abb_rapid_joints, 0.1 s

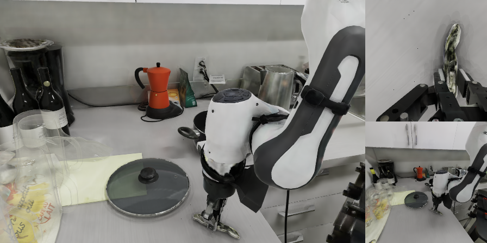R joints 30 38 1 -127 -5 165 26, 454 275 15, 1 0 -100, -17 99 0, 21. Camera 256 654 515, 56 -69 -46, -77 -64 2
MoveAbsJ [29.8,37.8,0.6,-126.7,-5.1,165.1,25.7], vmax, fine, tool0;
g_MoveTo 21.3;

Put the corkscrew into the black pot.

MoveAbsJ [27.3,25.7,2.3,-130.9,-3.7,157.0,23.0], vmax, fine, tool0;
g_MoveTo 0.2;
